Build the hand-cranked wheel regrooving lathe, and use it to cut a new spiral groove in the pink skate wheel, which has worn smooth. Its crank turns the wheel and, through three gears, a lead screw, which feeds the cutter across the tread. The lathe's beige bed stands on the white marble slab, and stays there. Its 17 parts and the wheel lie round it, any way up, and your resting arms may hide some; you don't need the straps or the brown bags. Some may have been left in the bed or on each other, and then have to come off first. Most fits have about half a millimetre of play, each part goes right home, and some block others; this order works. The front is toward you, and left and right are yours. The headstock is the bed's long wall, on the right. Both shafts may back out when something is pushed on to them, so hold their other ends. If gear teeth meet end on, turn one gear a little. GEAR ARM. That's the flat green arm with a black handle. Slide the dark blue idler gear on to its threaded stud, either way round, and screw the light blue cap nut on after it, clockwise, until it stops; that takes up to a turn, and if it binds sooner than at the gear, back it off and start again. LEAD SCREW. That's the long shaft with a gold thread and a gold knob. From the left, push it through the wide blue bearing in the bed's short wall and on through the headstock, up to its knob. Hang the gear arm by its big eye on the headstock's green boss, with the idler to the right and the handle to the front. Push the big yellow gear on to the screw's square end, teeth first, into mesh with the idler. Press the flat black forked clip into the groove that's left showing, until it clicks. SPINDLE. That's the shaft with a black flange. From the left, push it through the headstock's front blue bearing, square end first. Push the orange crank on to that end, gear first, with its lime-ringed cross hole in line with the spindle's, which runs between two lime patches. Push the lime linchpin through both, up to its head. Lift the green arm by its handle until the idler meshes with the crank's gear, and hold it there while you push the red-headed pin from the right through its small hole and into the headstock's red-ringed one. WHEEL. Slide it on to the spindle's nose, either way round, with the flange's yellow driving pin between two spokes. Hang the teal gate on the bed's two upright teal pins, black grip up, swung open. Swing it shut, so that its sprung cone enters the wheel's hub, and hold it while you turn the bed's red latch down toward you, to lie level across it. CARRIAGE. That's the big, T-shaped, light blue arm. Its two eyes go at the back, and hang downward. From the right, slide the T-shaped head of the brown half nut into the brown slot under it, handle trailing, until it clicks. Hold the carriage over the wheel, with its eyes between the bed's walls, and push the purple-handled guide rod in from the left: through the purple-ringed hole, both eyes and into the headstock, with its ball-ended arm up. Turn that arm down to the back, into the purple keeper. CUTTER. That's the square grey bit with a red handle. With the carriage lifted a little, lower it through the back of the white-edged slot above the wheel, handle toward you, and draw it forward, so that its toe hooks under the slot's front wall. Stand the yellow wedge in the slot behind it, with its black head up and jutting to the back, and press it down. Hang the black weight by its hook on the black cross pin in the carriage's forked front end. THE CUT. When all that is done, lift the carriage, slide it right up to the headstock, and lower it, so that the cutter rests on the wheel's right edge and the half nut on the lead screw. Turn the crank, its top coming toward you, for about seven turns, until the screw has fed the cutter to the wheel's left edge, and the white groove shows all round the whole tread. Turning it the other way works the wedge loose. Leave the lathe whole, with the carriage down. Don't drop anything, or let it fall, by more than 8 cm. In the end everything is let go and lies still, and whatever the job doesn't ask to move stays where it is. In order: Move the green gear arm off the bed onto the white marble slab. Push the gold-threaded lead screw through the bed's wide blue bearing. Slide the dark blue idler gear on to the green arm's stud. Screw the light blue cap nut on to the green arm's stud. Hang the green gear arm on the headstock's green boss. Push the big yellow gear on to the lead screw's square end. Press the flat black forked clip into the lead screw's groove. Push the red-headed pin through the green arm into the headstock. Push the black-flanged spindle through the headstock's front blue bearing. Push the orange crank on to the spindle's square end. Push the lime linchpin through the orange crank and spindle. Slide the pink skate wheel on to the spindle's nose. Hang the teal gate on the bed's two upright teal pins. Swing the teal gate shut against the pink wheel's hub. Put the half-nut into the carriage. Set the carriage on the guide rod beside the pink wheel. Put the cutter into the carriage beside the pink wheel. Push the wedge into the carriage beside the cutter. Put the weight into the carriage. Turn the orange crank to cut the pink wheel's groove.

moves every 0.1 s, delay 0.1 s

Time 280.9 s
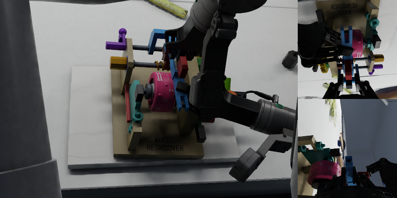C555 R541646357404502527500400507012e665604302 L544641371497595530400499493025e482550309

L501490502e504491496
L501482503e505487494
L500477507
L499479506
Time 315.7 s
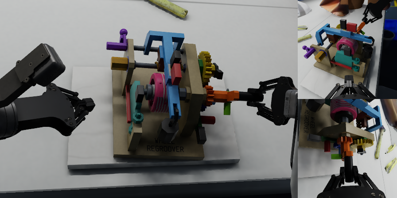C555 R581655364433559545495435576018e678584282 L509650347582534546549500413000e425585253

R501502500500501500482
R501502500
R501502499
R501502500
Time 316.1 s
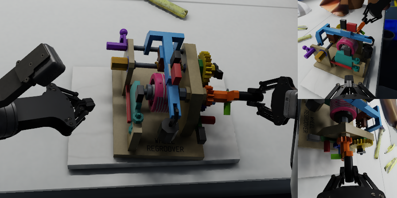C555 R581655364433558546495435576018e678584282 L509650347582534546549500413000e425585253

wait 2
R501502497
R501503495
R501505494
R501506494
R501508494
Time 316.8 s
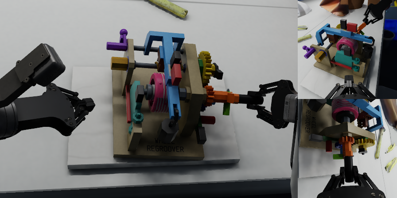C555 R581656363433558546496435576018e679584281 L509650347582534546549500413000e425585253

R501508494
R501509495
R501509496
R501509497
